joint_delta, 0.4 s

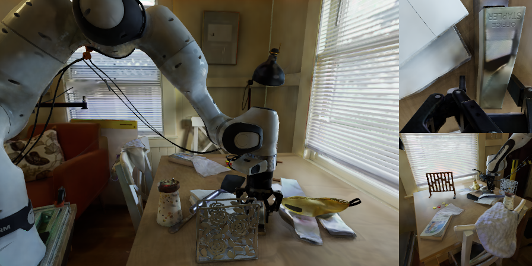R joints -4 38 -4 -104 2 143 116, 640 -95 29, -1 -2 -100, 83 -56 0, 55. Camera 250 -526 424, 39 89 -21, 92 -40 1

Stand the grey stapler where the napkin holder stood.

R490525508517506508485501
